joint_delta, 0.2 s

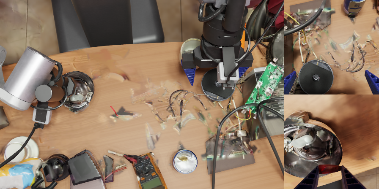R joints -27 -39 39 -103 -50 94 -17, 235 -176 71, -14 4 -99, -43 -90 2, 34. L joints 5 10 0 -134 12 89 93, 334 226 164, 53 -8 -85, -17 -99 -1, 103. Camera 516 4 1047, -21 4 -98, 20 98 0

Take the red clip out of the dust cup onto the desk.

R567447459466521446591496
